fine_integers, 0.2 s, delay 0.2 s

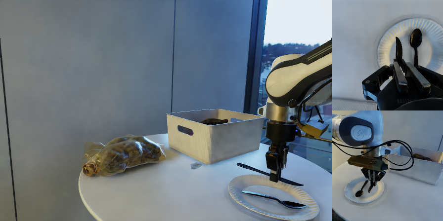R 248 -148 50, -1 2 -100, -8 100 2, 16. Camera 35 476 327, 74 -65 -15, -66 -75 3
24774,-14808,5044,1329,-31308,-267,1645

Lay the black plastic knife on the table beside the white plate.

25239,-17784,5456,-10624,-29461,-61,49
